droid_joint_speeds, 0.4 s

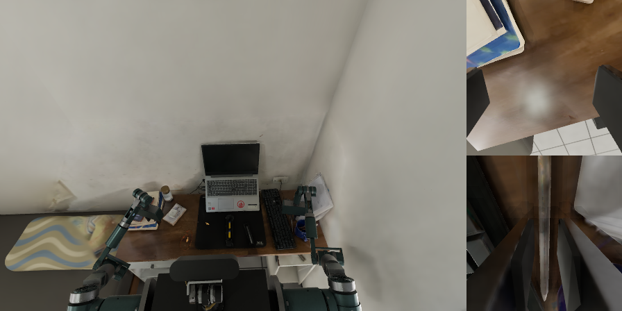R joints -61 73 92 -73 12 108 3, 529 -448 29, -8 -2 -100, -18 -98 4, 14. L joints -119 -71 120 -102 -33 116 -15, 491 402 136, 0 0 -100, -34 -94 0, 62. Camera -105 -67 1266, 70 -1 -71, -3 -100 -2

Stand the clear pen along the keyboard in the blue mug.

[-0.01, 0.01, -0.01, 0.07, -0.01, -0.08, 0.00, 0.82, 0.00, 0.00, 0.00, 0.00, 0.00, 0.00, 0.00, 0.22]
